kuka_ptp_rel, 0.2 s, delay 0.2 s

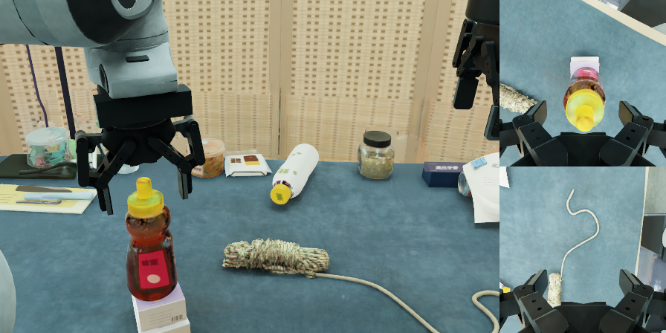R joints -1 -41 1 -152 1 113 45, 340 -245 314, 3 1 -100, -100 0 -3, 85. L joints -7 -32 -12 -162 -9 131 99, 323 143 208, 1 -1 -100, -41 91 -1, 85. Camera -158 1 493, 90 3 -44, 3 -100 0

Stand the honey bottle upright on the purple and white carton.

L: PTP_REL {A1 0.01, A2 -1.80, A3 0.62, A4 2.59, A5 0.48, A6 -4.39, A7 -0.07}
L: GRIP(84.6)
